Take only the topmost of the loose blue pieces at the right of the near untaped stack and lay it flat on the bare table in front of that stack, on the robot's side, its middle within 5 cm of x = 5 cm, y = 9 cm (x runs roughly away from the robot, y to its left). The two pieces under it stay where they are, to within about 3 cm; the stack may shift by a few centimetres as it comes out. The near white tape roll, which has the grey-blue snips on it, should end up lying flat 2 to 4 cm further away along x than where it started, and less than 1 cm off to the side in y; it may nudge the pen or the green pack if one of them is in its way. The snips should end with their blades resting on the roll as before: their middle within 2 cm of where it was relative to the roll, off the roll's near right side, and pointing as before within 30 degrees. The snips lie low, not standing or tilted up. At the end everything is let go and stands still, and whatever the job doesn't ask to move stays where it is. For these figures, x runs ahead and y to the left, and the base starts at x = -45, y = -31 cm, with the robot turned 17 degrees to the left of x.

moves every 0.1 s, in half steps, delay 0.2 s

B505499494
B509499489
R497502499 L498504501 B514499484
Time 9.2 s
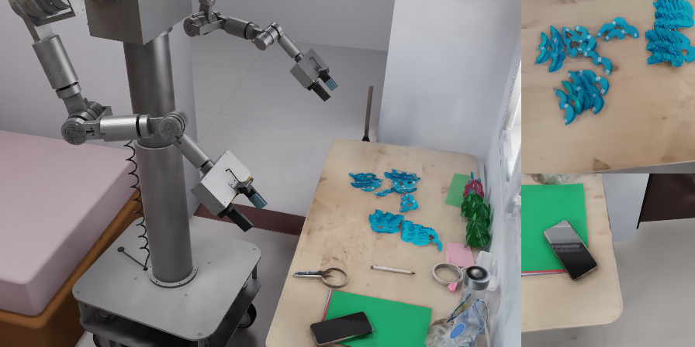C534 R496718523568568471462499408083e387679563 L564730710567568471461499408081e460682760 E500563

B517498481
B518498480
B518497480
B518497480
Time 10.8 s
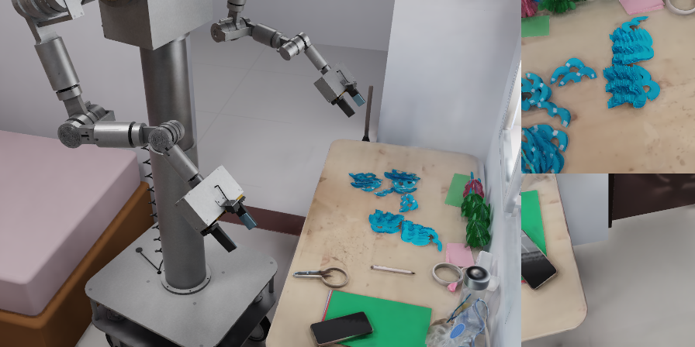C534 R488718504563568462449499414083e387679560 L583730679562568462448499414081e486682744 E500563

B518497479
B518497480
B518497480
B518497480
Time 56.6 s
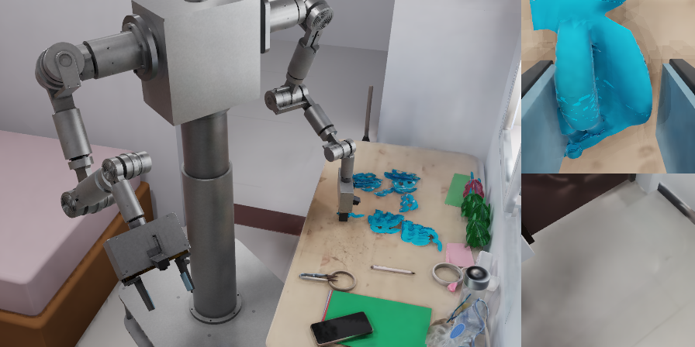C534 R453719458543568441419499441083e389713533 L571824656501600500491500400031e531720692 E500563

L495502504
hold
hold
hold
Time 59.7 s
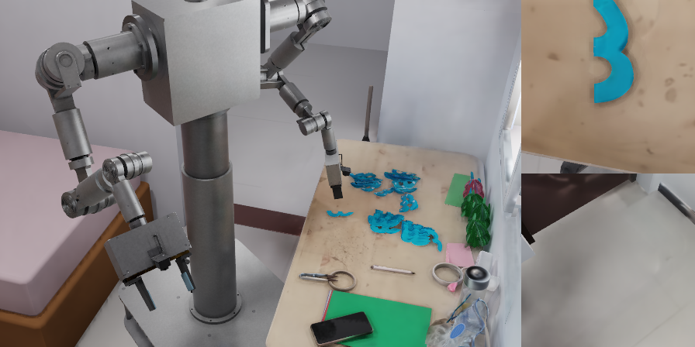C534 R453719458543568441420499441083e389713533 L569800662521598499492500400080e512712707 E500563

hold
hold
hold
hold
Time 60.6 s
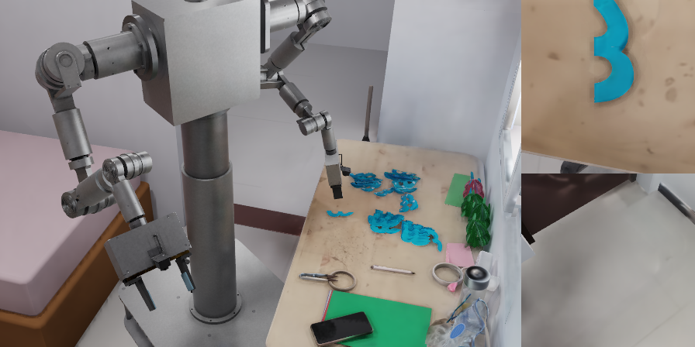C534 R453719458543568441420499441083e389713533 L569801662521598499492500400080e512712707 E500563

done
